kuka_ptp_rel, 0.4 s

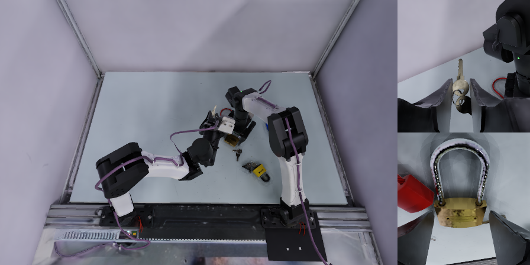R joints 25 126 95 -61 0 58, 345 -118 18, -2 -1 -100, -55 -83 2, 69. L joints -63 99 48 65 -50 32, 319 -19 240, 96 -21 16, -15 -93 -35, 19. Camera -186 26 966, 51 1 -86, 1 -100 0

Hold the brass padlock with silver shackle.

R: PTP_REL {A1 0.02, A2 0.05, A3 0.00, A4 0.09, A5 -0.22, A6 0.24}
R: GRIP(64.0)
L: GRIP(0.0)
